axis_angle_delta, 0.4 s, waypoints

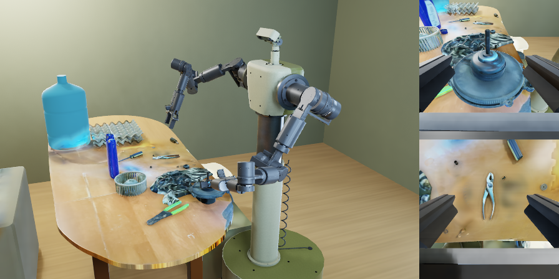R 451 -361 190, 35 0 -94, 1 -100 1, 78. L 419 272 135, 1 -94 -35, -100 -1 0, 78. Camera 944 1678 871, -32 -88 -34, -94 34 0

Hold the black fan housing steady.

right position: -0.1 0.1 -0.2; rotation: 0.27 0.87 0.41 0.3
left position: 0.3 -6.2 -4.2; rotation: 0.31 0.95 -0.01 0.6
